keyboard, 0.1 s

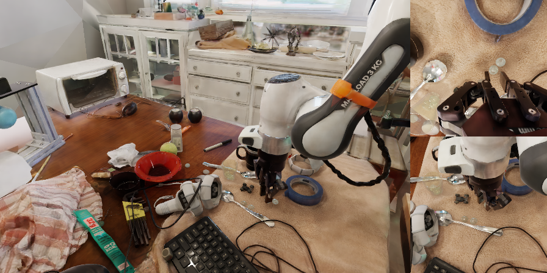R 175 505 503, 1 100 -2, 31 -2 -95, 26. Camera 538, 0 52 85, 100 0 0

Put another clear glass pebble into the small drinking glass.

-
